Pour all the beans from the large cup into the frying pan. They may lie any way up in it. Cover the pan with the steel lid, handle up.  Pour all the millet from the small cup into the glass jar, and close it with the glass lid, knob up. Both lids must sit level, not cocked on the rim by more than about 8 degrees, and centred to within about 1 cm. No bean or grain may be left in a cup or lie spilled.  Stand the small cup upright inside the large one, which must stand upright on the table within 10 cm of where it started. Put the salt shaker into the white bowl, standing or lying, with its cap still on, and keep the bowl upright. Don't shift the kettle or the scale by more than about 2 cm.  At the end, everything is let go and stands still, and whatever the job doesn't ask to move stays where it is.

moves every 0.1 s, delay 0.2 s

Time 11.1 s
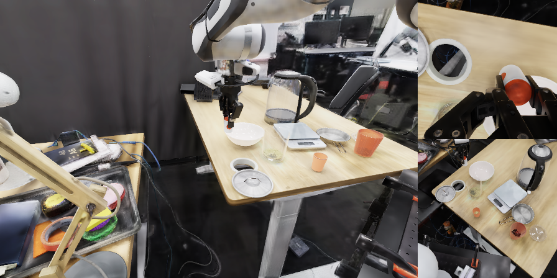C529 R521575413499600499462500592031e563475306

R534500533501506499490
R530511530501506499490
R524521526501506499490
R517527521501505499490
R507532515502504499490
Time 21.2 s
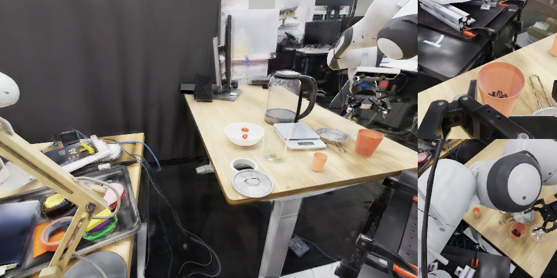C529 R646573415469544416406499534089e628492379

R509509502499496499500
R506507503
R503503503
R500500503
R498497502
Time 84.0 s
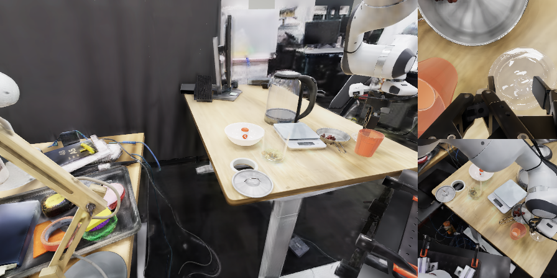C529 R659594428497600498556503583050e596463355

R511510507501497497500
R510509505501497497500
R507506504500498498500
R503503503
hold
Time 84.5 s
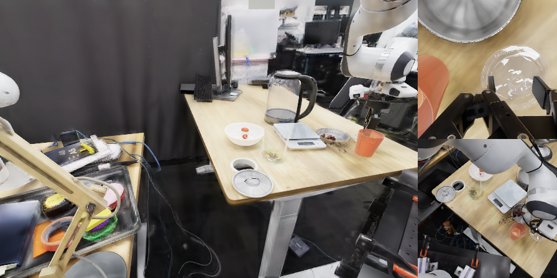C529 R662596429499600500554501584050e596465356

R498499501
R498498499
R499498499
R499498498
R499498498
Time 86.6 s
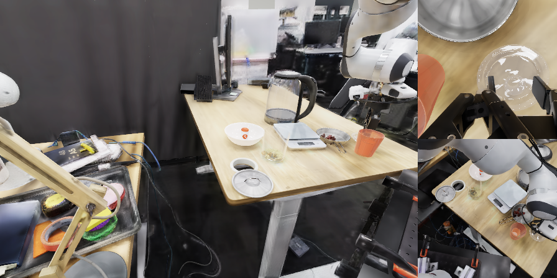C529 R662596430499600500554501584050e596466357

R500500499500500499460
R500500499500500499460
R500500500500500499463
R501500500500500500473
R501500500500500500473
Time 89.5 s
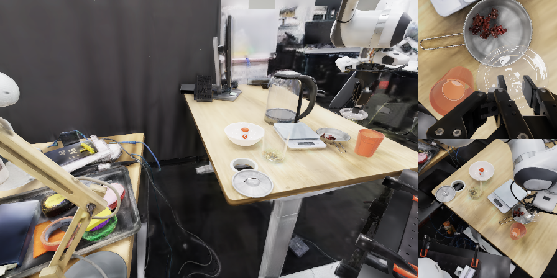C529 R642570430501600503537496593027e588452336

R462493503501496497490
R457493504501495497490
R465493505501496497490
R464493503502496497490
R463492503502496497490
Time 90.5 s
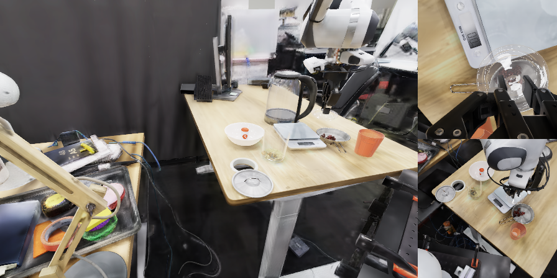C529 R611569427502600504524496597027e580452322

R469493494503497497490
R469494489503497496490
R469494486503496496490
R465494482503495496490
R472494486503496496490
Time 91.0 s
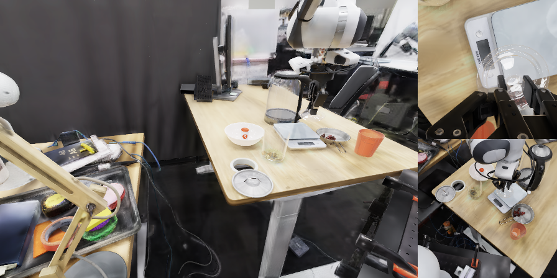C529 R598568423503600505518495598027e578451314

R471494485503497496490
R469494485503496497490
R467493484503496497490
R472494487503497497490
R475494489503497497490
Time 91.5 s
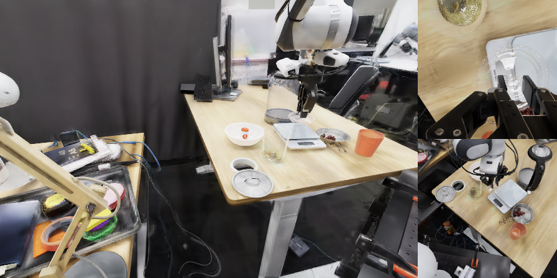C529 R585567416504600506511494599027e576451304

R479494491503498497490
R482494494503498497490
R484494496503498497490
R486494497503499497490
R489494499503499497490
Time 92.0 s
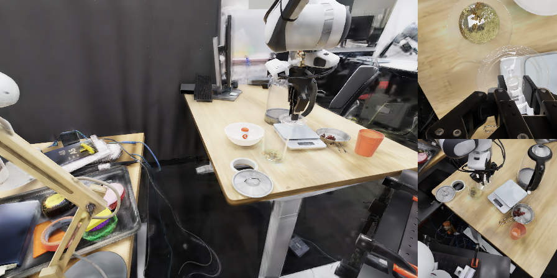C529 R575567409504600506506493600027e576451298

R490494500503499497490
R491494500503500497490
R491494500503500497490
R491494500503500497490
R493495502503500498490
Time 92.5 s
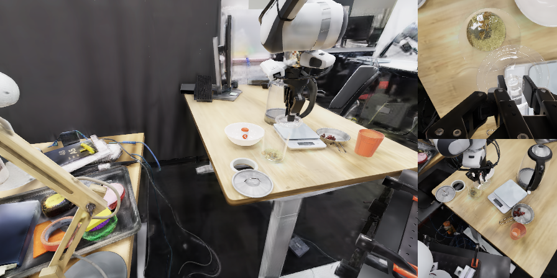C529 R572567407505600507504493600027e576451295

R495495503503500498490
R498495505503500498490e497504495
R498495505503501498490
R499495505503501498490
R498496505503501498490
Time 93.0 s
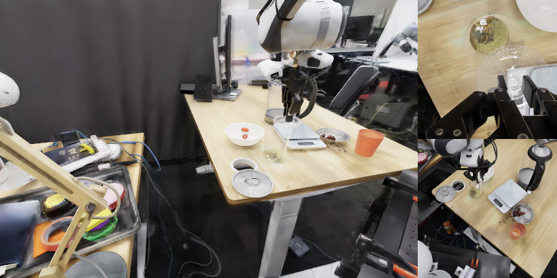C529 R569567406505600507503493600027e576451294

R499497504503500498490
R499498504502500497490
R500499504
R501500504
R500499504
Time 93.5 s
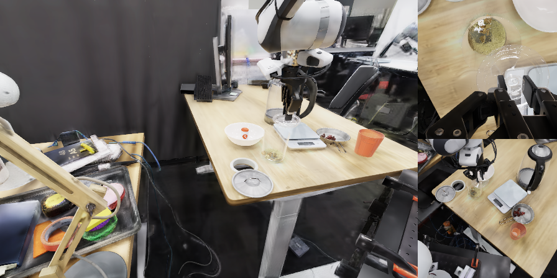C529 R569566406506599509504491600027e576452292

R499499503
R498499502
R498499501
hold
hold
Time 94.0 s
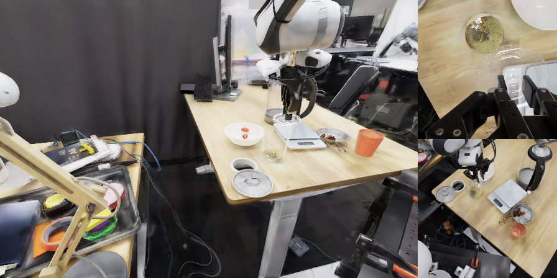C529 R569565407508599510503490599027e575453292

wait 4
R499501498
R499501498
R491506492499498500490
R485511487498496500490
R483512485498496499490
R483513485498495499490
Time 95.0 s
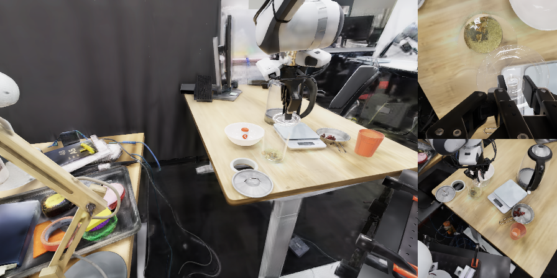C529 R569566407508599510503490599027e575453292

R486512487499496499490
R490509490499497499490
R492509492499498498490
R494508494500498498490
R496507495
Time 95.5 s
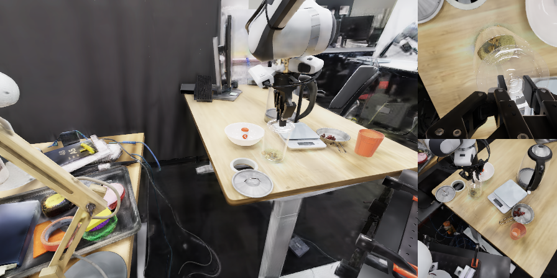C529 R563570403508599508498492600027e575454291

R497507496500498498490
R497508496
R497508497499498500490
R498508498497498502490
R500508500495499506490
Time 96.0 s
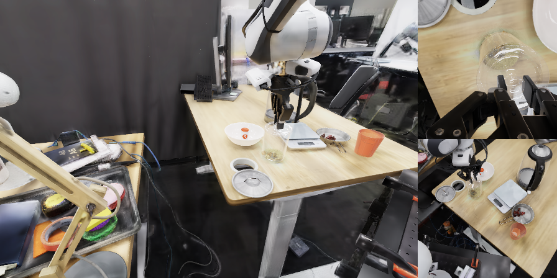C529 R561571401508599507496494600027e574454292

R502508501492499510490
R501507500493498510490
R499504498494498508490
R496503496496498506490
R493503494497498505490
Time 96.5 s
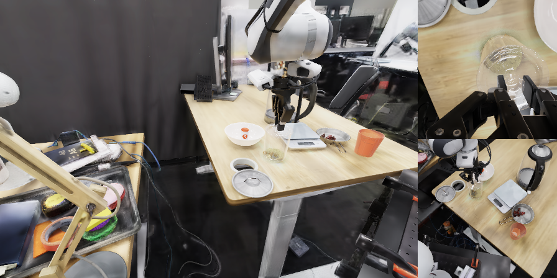C529 R563573402505600503496498600027e574453295

R493503493498498504490
R494503493498498504490
R496502495499498503490
R498502496499499503490
R500501497
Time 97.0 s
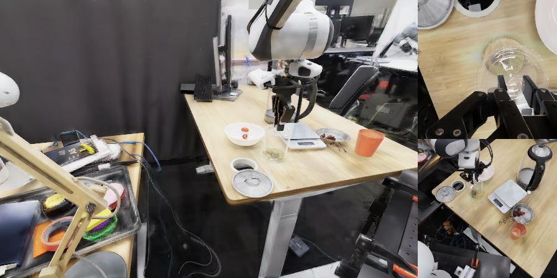C529 R562573402502600501495499600027e575452297

R501501497
R502501498
R502501498
R502501499
R502501499
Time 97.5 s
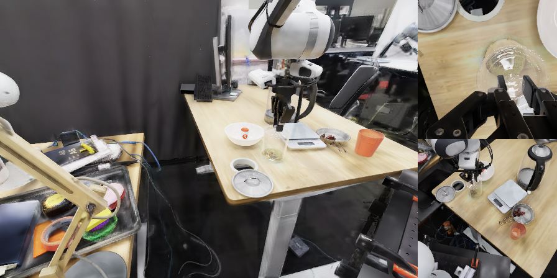C529 R561574401499600500494500600027e576452297

R502501499
R502501499
R502501499
R502501499
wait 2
R501500499500500499519
R500500499500500499519
R500488498500500499519
R498476498500500499512
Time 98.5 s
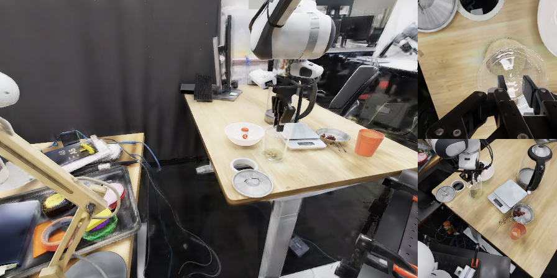C529 R561574401499600500495500600030e576451297

R490470489
R482468478
R482474475500503499500
R479482469500504499500
R479489466500505498500
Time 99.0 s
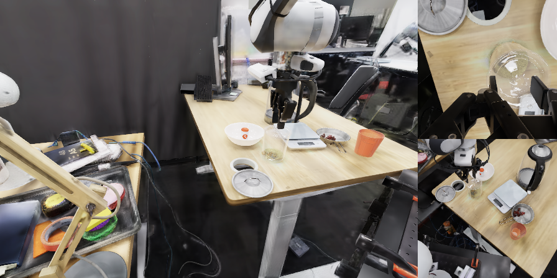C529 R558568397499600500493500600046e578449292

R478492465500505498500
R477497465500505498500
R476501466500505498500
R475504468501505499500
R476513472501505499500
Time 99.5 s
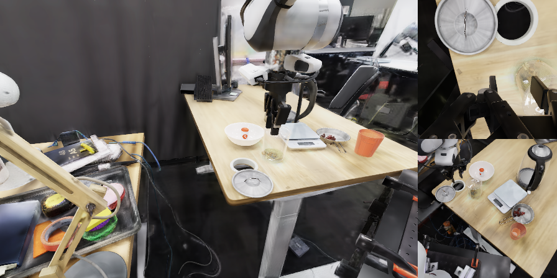C529 R549567382499600499495501600046e582447282

R476521476502505500500
R478525482502505499500
R485520493504505499500
R488518500504505499500
R489517504505505499500
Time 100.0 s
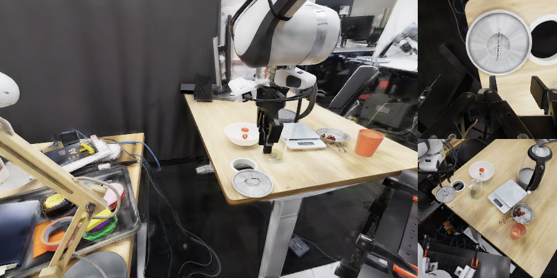C529 R541574368499600496496504600046e583448277

R490517505505505499500
R491517507504504499500
R492515509504504499500
R492512511504504499500
R492510512504504499500
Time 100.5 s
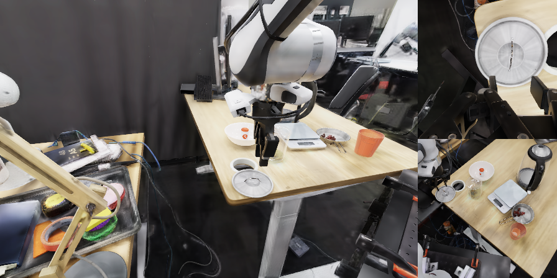C529 R539580364499600496497504600046e581451275

R491509512504504499500
R490510512504504499500
R489510512504504499500
R490507513504504499500
R490505515504503499500
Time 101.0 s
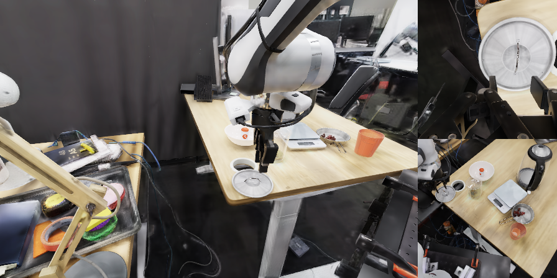C529 R539584362499600496498504600046e580452274

R490503516504503499500
R490502516504503500500
R491502516504503500500
R491502516504503499500
R493502514503503499500
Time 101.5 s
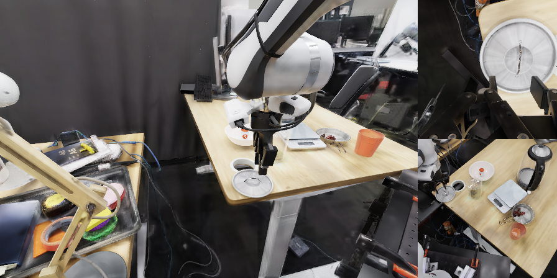C529 R538585361499600497499503600046e579453274

R495502510502502499500
R498502505
hold
R500500498
R500498497
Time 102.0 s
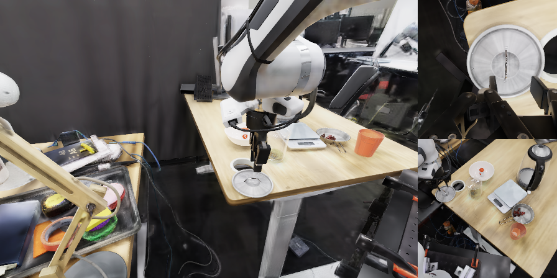C529 R536586366500600500501500600046e577456274

R500498497
R500498497
R500498497
R500498497
R500498497
R500498497
R500498498
R500497498
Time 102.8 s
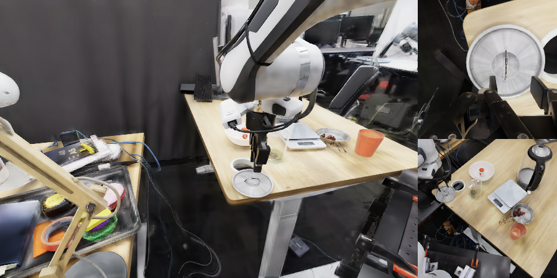C529 R536586366501600500502500600046e576457274

R500497498
R500498499
R500498499
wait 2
R502500499
R502501499
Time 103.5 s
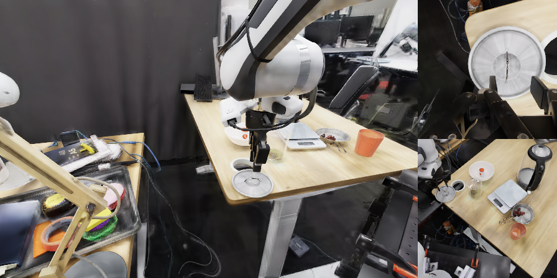C529 R536585365500600499502501600046e577456274

R502501499
R501511499501498500486
R501519499501497500486
R500526499501495500489
R500528503502495499500
R501524508503496499500
R500521511503497499500
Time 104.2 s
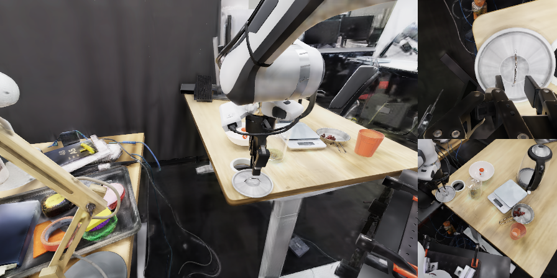C529 R535588362499600497500503600032e576457275

R497519512504497500500
R496519513504497500500
R496519513504497500500
R496519512504497500500
R496520512504498500500
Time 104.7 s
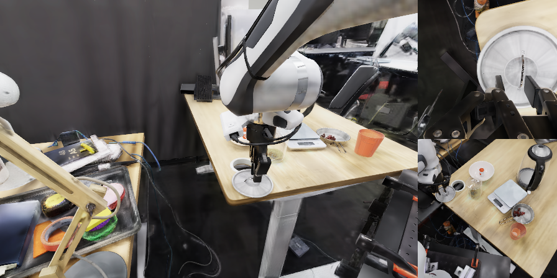C529 R536593361500600496498504600032e575459275

R496518512504498500500
R497515513504498499500
R497512513504498499500
R497510513504498500500
R498510512504498500500
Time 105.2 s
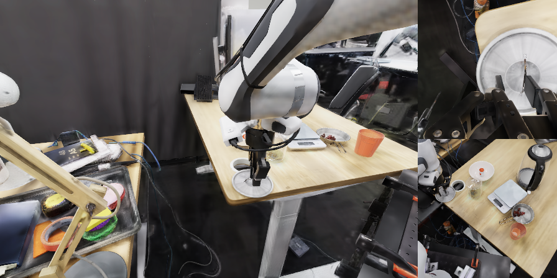C529 R536596361500600497498503600032e573461276

R498510512503498500500
R499509510503498499500
R499507508
R499504505
R499501501
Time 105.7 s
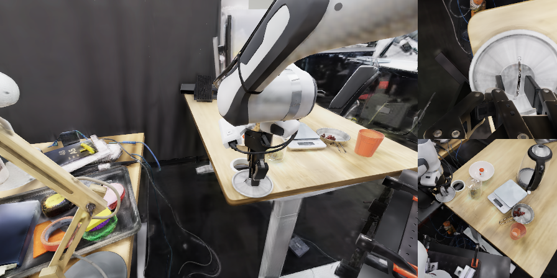C529 R535598364500600499497501600032e572462276

hold
hold
hold
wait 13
R501499500500501500468
R501499500500501500468
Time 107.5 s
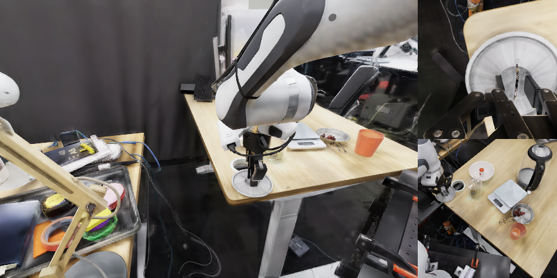C529 R535599364500600500496500600032e571464276

R500499500500501500471
R500498500500501500481
R500498500500501501491
R500499500500501501495
hold
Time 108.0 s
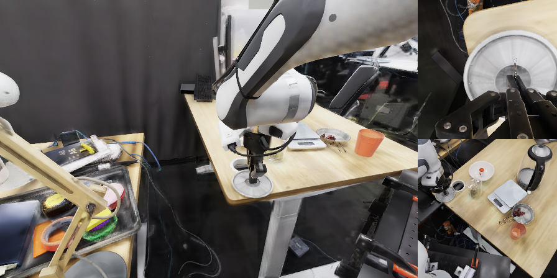C529 R535599364501600500496500600005e571464276

R500499499500500500495
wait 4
R500499500
hold
hold
hold
R500487500
R500474500500499500496
R501457499499498500496
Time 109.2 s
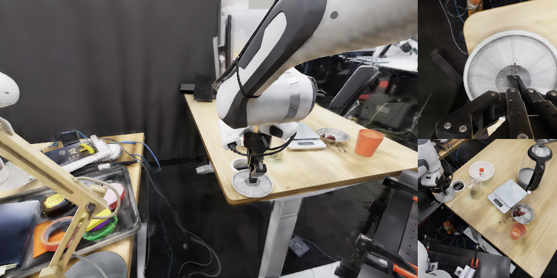C529 R535598364500600500496500600004e572463276

R501445496498497500496
R502434493497496500496
R502428491497495500496
R507428498497495500496
R512430504497495500496
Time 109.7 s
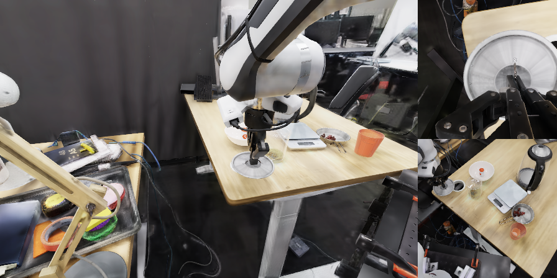C529 R535581367500600504492496600004e578455273

R519448515497496499496
R523463523497496499496
R525476529497495499496
R517485521497495499496
R516491524498494499496
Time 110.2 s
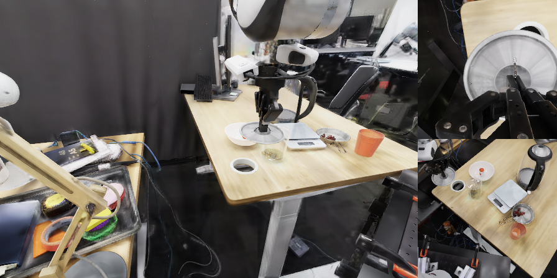C529 R541560373499600504488496599004e588444273

R516494528498494499496
R520495535499493499496
R514495529499494500496
R513495532499494500496
R512495534499493500496
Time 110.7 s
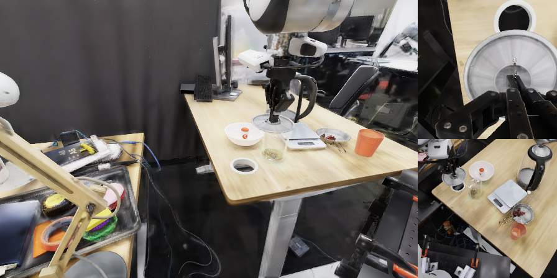C529 R551558383500600503485497599004e588442279

R513495540500492500496
R507495533500493500496
R509495535500494501496e492503525
R511495536501493501496
R515496540501493500496
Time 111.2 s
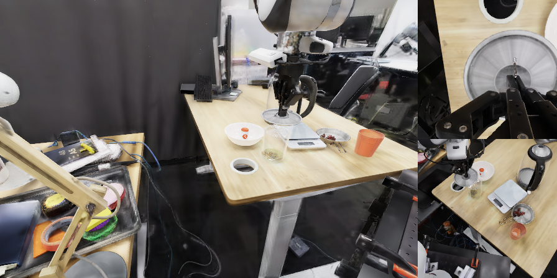C529 R560558394500600502481498598004e586442288

R510496533501494500496
R513496533501494500496
R517496532501493500496
R523497534501492500496
R517497528501493500496
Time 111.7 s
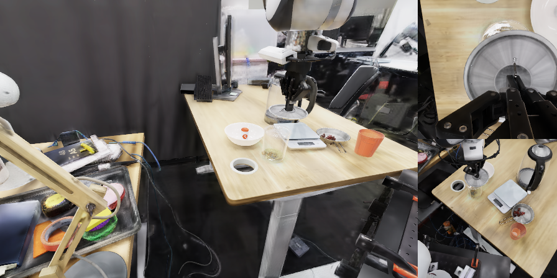C529 R568557403499600502478498598004e585442294

R520497527501493500496
R523496526501493500496
R529496527501493500496
R521496521501494500496
R525497520501493500496
